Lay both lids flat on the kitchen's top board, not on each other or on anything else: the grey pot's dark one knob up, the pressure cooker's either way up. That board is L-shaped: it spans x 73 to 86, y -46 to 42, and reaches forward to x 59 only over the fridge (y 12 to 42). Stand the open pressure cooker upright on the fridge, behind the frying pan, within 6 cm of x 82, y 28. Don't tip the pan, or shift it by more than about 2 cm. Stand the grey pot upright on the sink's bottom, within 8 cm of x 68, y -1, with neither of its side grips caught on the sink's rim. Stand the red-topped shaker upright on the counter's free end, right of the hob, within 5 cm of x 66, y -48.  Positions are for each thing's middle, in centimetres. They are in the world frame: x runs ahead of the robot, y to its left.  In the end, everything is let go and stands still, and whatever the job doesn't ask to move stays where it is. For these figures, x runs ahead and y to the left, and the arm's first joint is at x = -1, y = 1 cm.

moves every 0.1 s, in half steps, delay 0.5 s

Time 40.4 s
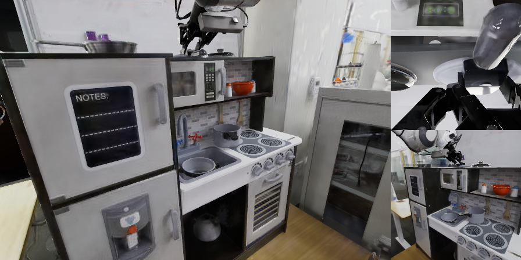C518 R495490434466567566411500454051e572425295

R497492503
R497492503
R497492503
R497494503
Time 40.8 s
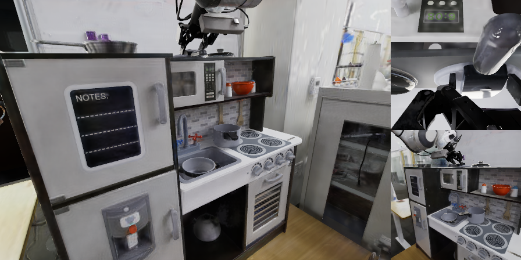C518 R496491434466567566411500454067e572425295

R497496503
R505474490
R511452477
R547444446495504497506
R584448417487506494506
R624482398480512490512
R648514388473516488507
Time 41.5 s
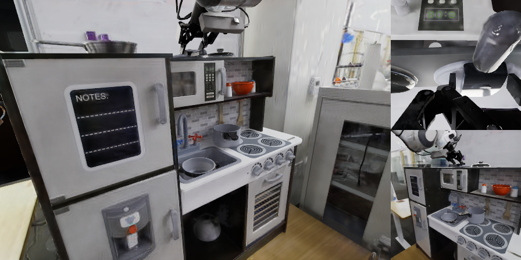C518 R496490434466567566411500454067e573424293

R653562396471520489511
R647596409469522489505
R621632441472526490506
R598654465473526490500
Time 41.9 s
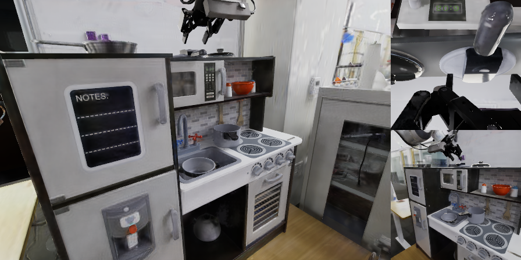C518 R501482429467569565411500455074e577422288

R566668495479526492500
R544676519481526494500
R528678541485528494500
R522680554488528496500
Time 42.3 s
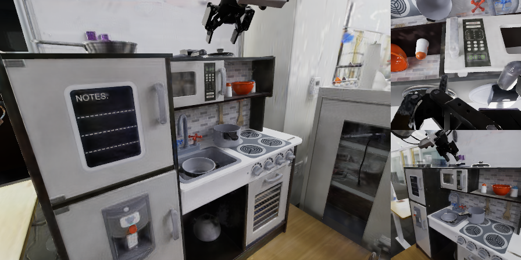C518 R522489415477579557407500463086e587418278

R520678559489526497500
R519674563491526497500
R514644563493522498500
R511620558494520500500
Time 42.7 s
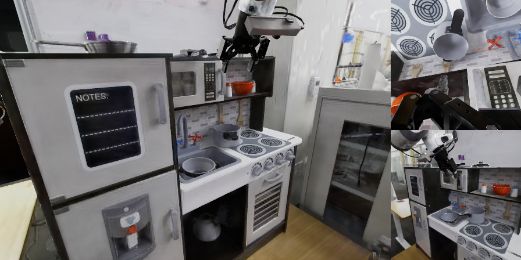C518 R533516412488588547403499475087e585419283

R503574547498514501500
R500538538501510502500
R497512528501506504500
R499502523501506504500
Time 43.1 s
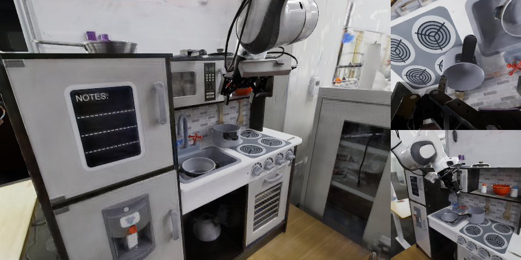C518 R536539415494591542401500485087e577424295

R500502519501506504500
R500506513
R498510507
R497508503
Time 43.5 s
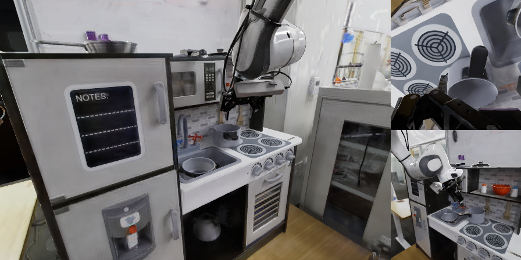C518 R537550419497592539401501490087e572429303

R496504501
hold
hold
hold
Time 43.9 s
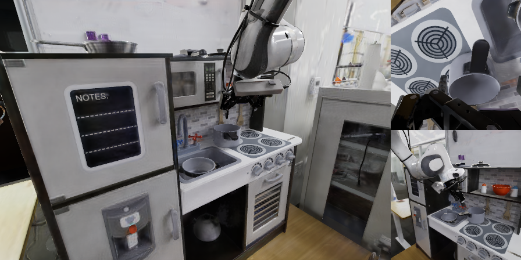C518 R537550421497592540400500492087e572430304

hold
hold
R496520506500498500491
R492544513500498500491
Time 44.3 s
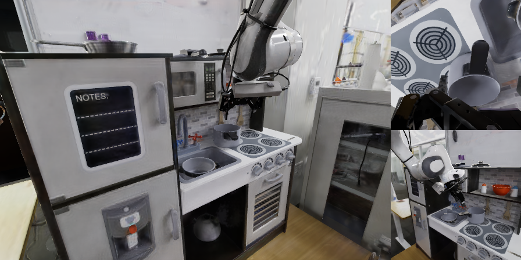C518 R536551422497592540400500493087e571431306

R486570521500498500481
R483590531499498498489
R485590539501498497488
R487582544
R490568547
R492556547
R493536536
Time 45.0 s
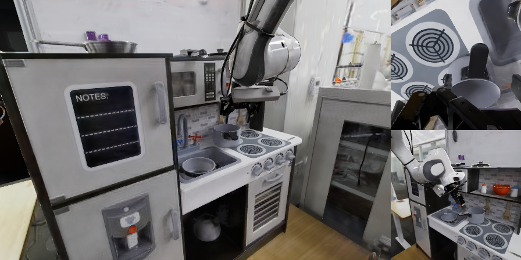C518 R535556423496592540400499493071e569433308

R496520525
R496508514
R496500508
R497498505
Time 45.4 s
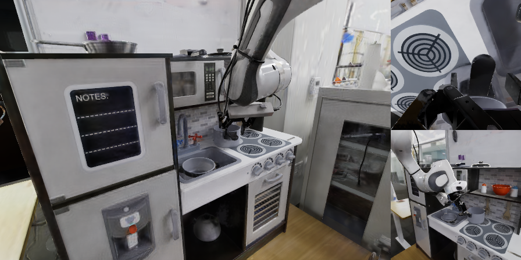C518 R534568427497592540400500492064e565441316

hold
R501502502499498498460
R500502500499498498460
R500504500497498499460
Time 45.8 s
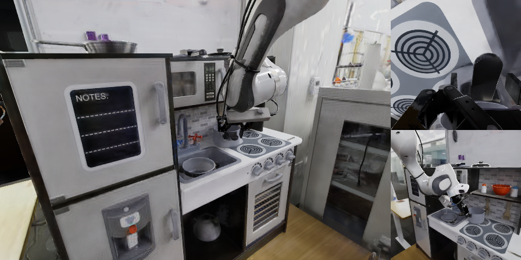C518 R534571431497591540400500493064e564444319

R500502500497498499460
R502502499498498501460
R501500497498498501468
R501500497500500500470
